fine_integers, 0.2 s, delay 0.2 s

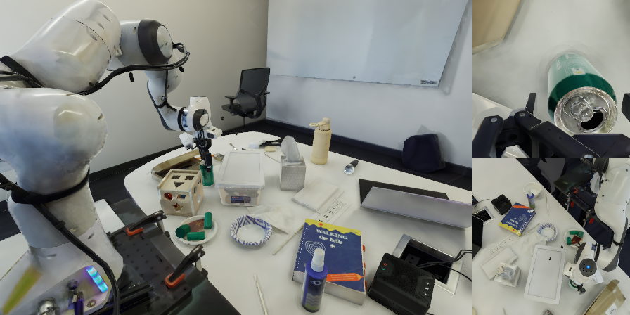R 583 351 93, -1 0 -100, 40 92 -1, 88. Camera -3 -463 626, 63 64 -44, 71 -71 -3
58326,35123,9316,-6326,-30720,90,8755

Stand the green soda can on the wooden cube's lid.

58076,35056,9265,-6301,-30720,87,4386
